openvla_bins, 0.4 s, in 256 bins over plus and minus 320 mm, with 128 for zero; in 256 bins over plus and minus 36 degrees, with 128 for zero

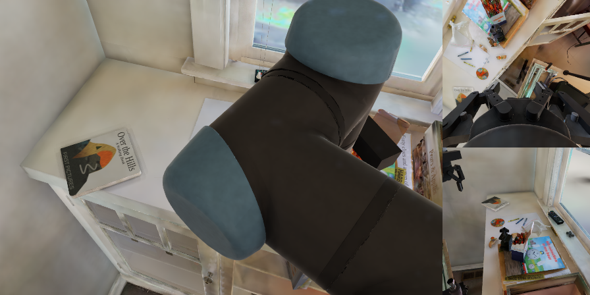R 94 87 477, 3 57 82, 42 74 -53, 85. Camera 770, 0 -60 -80

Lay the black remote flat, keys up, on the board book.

150 82 159 138 146 153 255
